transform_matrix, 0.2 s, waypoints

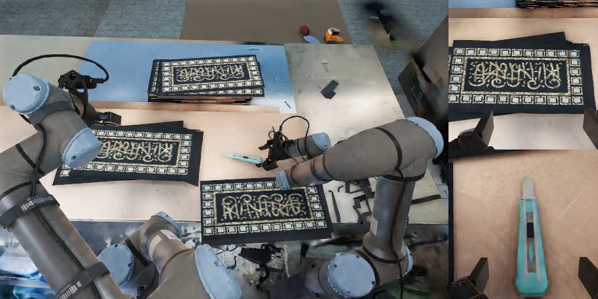R 499 -117 37, 13 73 -67, 99 -17 0, 88. L 374 414 419, 46 -2 -89, 1 -100 2, 88. Camera -99 45 1055, 53 -1 -85, 3 -100 3
right matrix: 0.118 0.985 0.126 0.499 0.656 -0.172 0.735 -0.117 0.745 -0.004 -0.667 0.037; gripper: 0.088
left matrix: 0.886 0.012 0.464 0.374 0.022 -1.000 -0.016 0.414 0.464 0.024 -0.886 0.419; gripper: 0.088

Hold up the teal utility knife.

right matrix: 0.114 0.985 0.126 0.498 0.655 -0.170 0.736 -0.117 0.747 -0.001 -0.665 0.035
